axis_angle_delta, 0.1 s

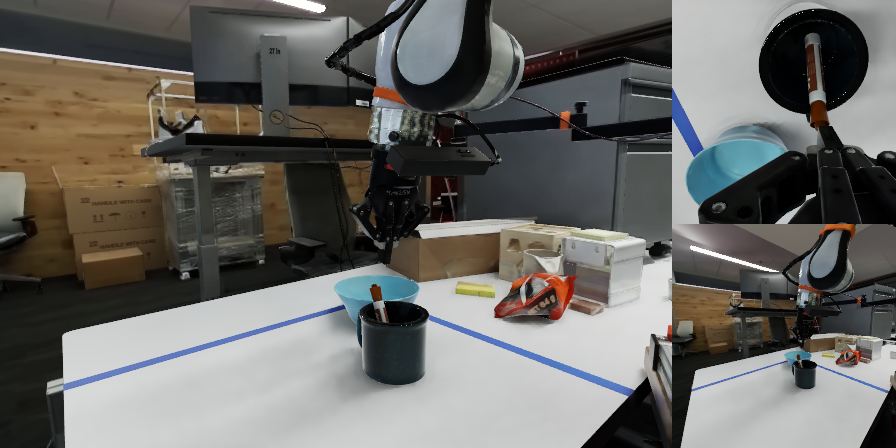R 426 -127 175, 19 -11 -98, 55 84 1, 0. Camera 177 389 302, 54 -83 -13, -84 -55 -2

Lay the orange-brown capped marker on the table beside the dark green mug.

position: 0.2 -0.1 -0.5; rotation: 0.17 0.11 0.98 0.5; gripper: 4.0
